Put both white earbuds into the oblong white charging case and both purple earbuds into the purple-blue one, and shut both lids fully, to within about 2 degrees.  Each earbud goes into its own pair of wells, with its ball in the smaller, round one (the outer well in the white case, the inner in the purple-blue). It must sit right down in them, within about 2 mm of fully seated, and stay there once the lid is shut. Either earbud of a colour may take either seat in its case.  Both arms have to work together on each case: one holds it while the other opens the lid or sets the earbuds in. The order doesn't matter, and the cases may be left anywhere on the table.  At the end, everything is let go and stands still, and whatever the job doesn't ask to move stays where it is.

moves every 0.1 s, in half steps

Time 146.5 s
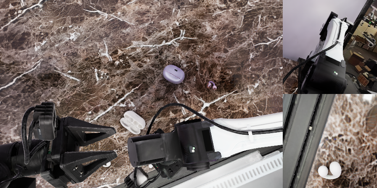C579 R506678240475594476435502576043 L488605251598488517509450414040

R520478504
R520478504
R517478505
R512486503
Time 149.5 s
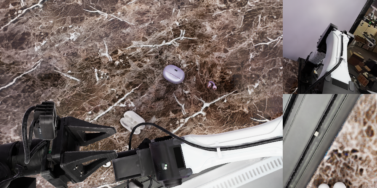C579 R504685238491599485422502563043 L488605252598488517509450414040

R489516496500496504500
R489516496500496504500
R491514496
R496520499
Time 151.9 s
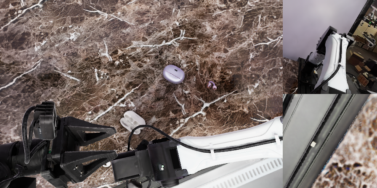C579 R503689237490598485421501561026 L488605252598488517509450414040

hold
hold
hold
hold
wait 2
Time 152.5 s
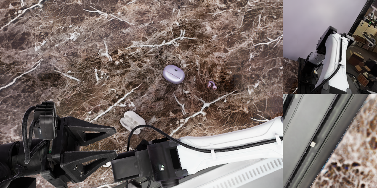C579 R503688237490598485421501561026 L488605252598488517509450414040

hold
hold
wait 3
R510490502500502496500 L499502502
R520478504497502490500
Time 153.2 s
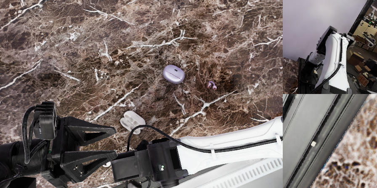C579 R503688237491598485421502561026 L488605252598488517509450414040

R517456511489510489500 L500500500
R510438519480520492500
R500432537470532494500 L500504511498492499495
R493430555465542497500 L501512524494482500495
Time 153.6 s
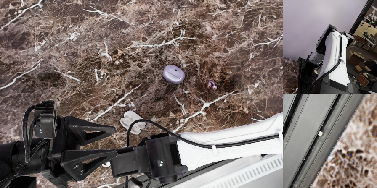C579 R505685239495598480425509565026 L488605252598488518510450414038

R483422569461550501500 L501520541494468498491
R480412567457552504500 L501526550494456498491
R483410560457550506500 L500530558496446499491
R487416555455548504500 L498540564496438499494
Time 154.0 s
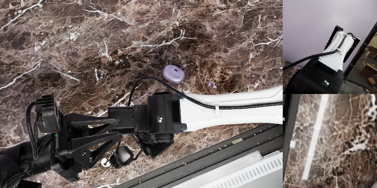C579 R502677251489594467442521579026 L490606258593485534523449417026

R493424555456548502500 L494546569494434498500
R494428558455548499500 L491546572496432499500
R495426561457550500500 L487542570497432497500
R493422562456550502500 L486540568499432497500
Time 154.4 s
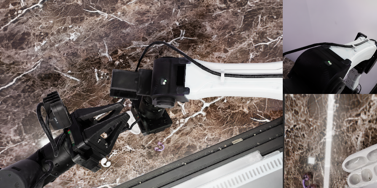C579 R500672262482588456462535586026 L492611266580485558543447427024

R493420562458550503500 L486544568497434497500
R491418561457548504500 L485542565499434497500
R488420562457548504500 L482532562501434496500
R487420564457548504500 L481528559502434494500
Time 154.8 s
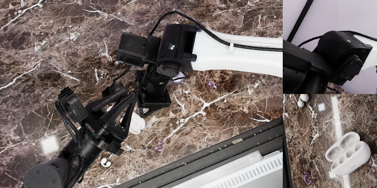C579 R499667272473581448484549585026 L494618274561488578561445443024

R487418566459548505500 L480524556503434493500
R487412566458548507500 L478520556505436493500
R483408569460548510500 L478510554506436491500
R481402570461548512500 L478494554511436489500
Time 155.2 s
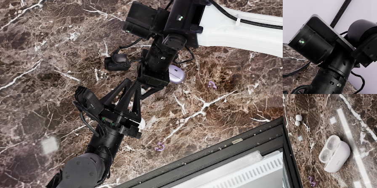C579 R498663283462573444506563578026 L495628282538493592575444465024

R480400572461548512500 L481488553512436487500
R480400572462548513500 L480492550509436488500
R481400574462548513500 L479500548506436490500
R481398574464548514500 L480504544504436491500
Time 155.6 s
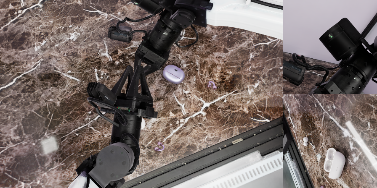C579 R496657294450566444524573564026 L496630291510491599581443487024

R482396577464548514500 L483510543503438493500
R482396577464548514500 L486518540500438494500
R487400577465546512500 L489522539500442496500
R490406569470542512500 L492522536499448497500
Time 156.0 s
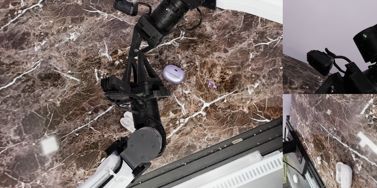C579 R494651306437559449539580545026 L497634299481491598580441510024

R493412555476532512500 L492516525498460499500
R495414545480528513500 L496512520497468501500
R496416537483524515500 L500510517497476501500
R497416535487522516500 L508508518499482502500
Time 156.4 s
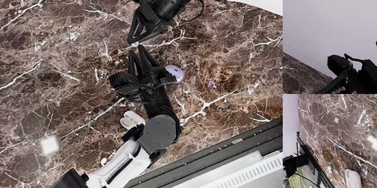C579 R493649312432556453546583531026 L497636303464491593576440524024

R499418534489518517500 L509512516499486504500
R501428529491514516500 L508512512498490506500
R503434525492512514500 L509508510499492504500
R504436523492512514500 L509506510499492504500
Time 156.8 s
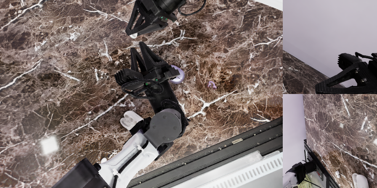C579 R492646315428554456548584523026 L497637305457492590574440530024

R504436523492510514500 L511506511499492504500
R505438519496508516500 L512508509498498506500
R507440514499504514500 L514506508497504507500
R505442509500502515500 L511504504497506507500
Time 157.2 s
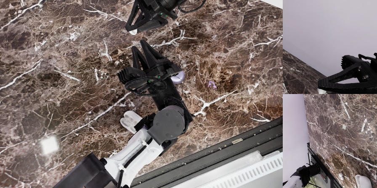C579 R492645317427553457550585519026 L498638306454492588573439532024

R507442505500500515500 L511502504498506506500
R507442505502500516500 L511502504498506506500
R507442505502500516500 L511502504498506506500
R507442505502500516500 L511502504498506506500
R507448505502500516500 L511502504498506506500
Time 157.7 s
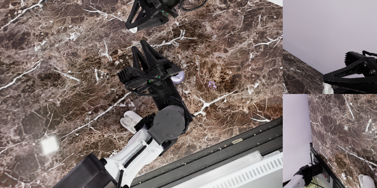C579 R493641318425550458547586520026 L498638306454492589573440532024

R505464504500500511500 L511502504498506506500
R502492501 L509500504500506504500
R498514499 L509498504501506503500
R498524499 L507496503
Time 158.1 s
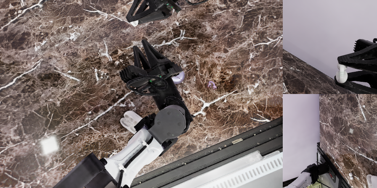C579 R493635318422546458542589520026 L499638306456492589575441532024

R498522499 L504498501
R498522499
R498520499
R497520501
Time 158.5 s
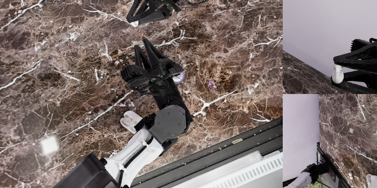C579 R493636318422547458542588520026 L499638307457491590575442530024

R497518501
R499518502
R499514502
R499508502
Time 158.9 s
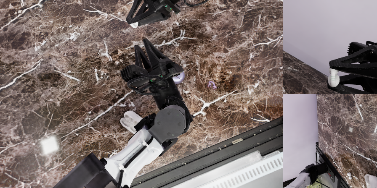C579 R493638318423547457543588519026 L499638307457491590575442530024

R500502500
hold
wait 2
L501504507494506504500
L503508514491510507500
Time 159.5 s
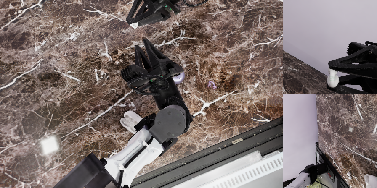C579 R493638318423547457543588519026 L500639307458492590576443530024

L499506525486516507500
L487494532485520505500
L478476534492516499500
L469466535498508495500
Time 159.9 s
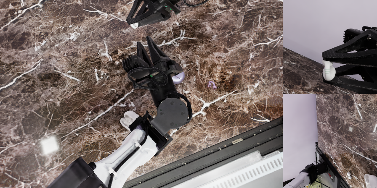C579 R493638318423547457544588519026 L500640310466496594581448527024

L471472529500504494500
L480482524
L481478520502500494500
L478472522505498493500
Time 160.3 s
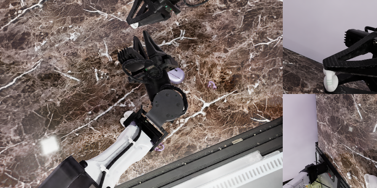C579 R493638318423547457544588519026 L499641313469498595582449526024

L477468519506496491500
L477466519506494491500
L480466518506494491500
L481466514507494492500
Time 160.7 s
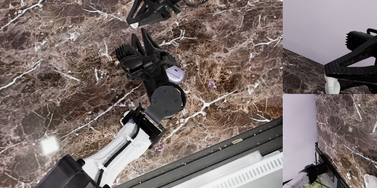C579 R493638318423548457544588519026 L498641314468498595582448526024

L480468512507494492500
L481470510507494492500
L481470510507494492500
L481470510507494492500
L481472510507494492500
L484472509506496491500
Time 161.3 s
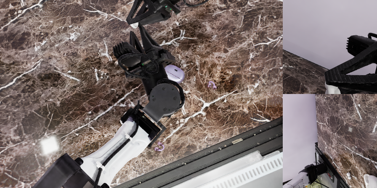C579 R493638318423548457544588519026 L497640316467498594581447527024

L488478504505496493500
L496482500504498495500
L499484497
L499486497
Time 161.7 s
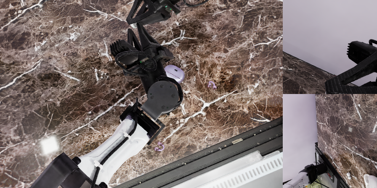C579 R493638318423548457544588519026 L496638316466497594580446527024

L499490497
L499494497
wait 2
L501500496
L504502495501502496500
L504502495501502498495
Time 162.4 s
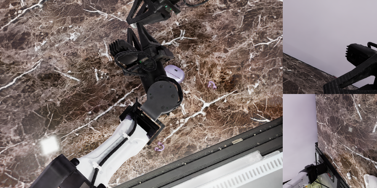C579 R493638318423548457544588519026 L496637316466497594579445526023

L501502496501502498495
L499502497500500500491
L499504497500500500491
L499504497500500500492
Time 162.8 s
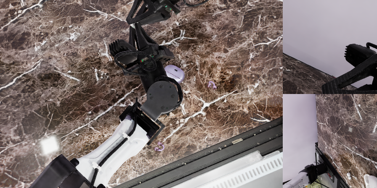C579 R493638318423548457544588519026 L496637316466496594579444526012

L501504498500500500494
L499506497498500499495
L501504498500500500495
L503504499500502500495
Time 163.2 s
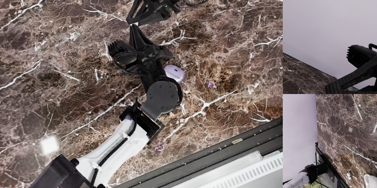C579 R493638318423548457544588519026 L495637316465496594578444527005

L503504499
L503504499
L503504499500502500506
L503504499
L503504499
L503504499
R499498502501500503514 L500502500
R497498503500500504512 L500498500500498500500
R502498501499500502509
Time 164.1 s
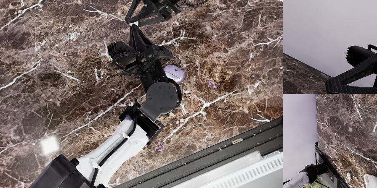C579 R493638318423548457544588519038 L495637316466496594578443526005

R507500499498500499500 L502500501
R524496499498496499500
R541490499498494499500
R545486496510484508540 L501514496490502503500
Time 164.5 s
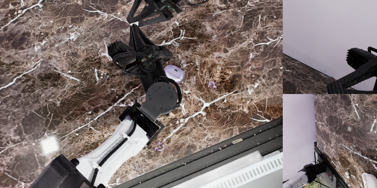C579 R495639319424548457544587520044 L496637316466496594578442525005

R542480491520476519540 L501526492485504500500
R533490477528468526532 L493540474477510493500
R522498457533462530506 L489552457470514488500
R511504446536458534500 L490564444465522480500
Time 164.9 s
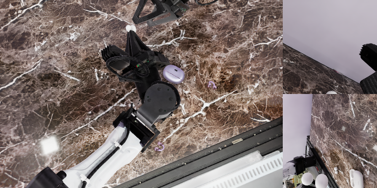C579 R500640319425549455536587534082 L493639312470504595575440526005

R504504446539458537500 L495570438461526474500
R498502441542454540500 L499582433457530472500
R497500436542454540500 L500592429454532471500
R498498435542454540500 L503596428452532470500
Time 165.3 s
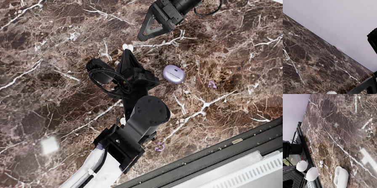C579 R500645313428549451519582554082 L491644302485521597568431526005

R502500436541454538500 L504594426452534470500
R502500436541454538500 L500590425452532468500
R501502438539454537500 L496586425454532469500
R504510437538454539500 L493582426454530469500
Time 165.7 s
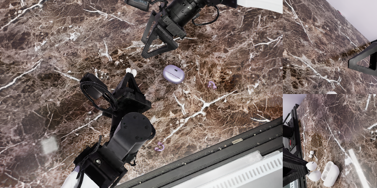C579 R500649306432550447497571570082 L492652290507539592560425528005

R501512438538454541500 L488580428456528470500
R501522438537454543500 L488576428456528470500
R499524439536454545500 L491574425456530470500
R497530438533454548500 L491572425458530470500
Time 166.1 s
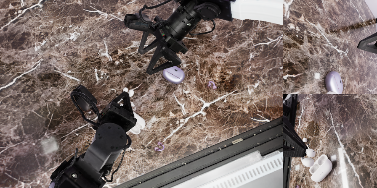C579 R501655299436551443474556579082 L489659280527551582550420534005

R497534438533454548500 L492570423458530470500
R499540439529456546500 L492570423457532472500
R501550438527456541500 L493568422458532470500
R504558437524456538500 L488564428461530474500
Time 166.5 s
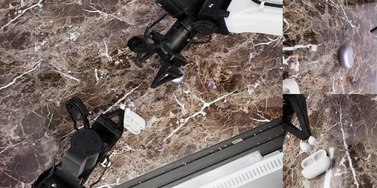C579 R501661293438550440452537580082 L486666270545558568542419541005

R504564435523456535500 L485564429465526475500
R504574435522458532500 L490552444471522482500
R507578438520460530500 L496540457475518486500
R506564447516466526500 L503526471484514491500
